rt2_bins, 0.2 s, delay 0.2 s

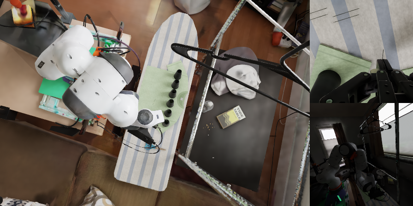R 372 -141 186, 1 0 -100, -97 24 -1, 1. Camera 435 -202 1425, -5 15 -99, 95 30 0

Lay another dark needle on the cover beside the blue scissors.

0 129 106 128 128 128 140 255
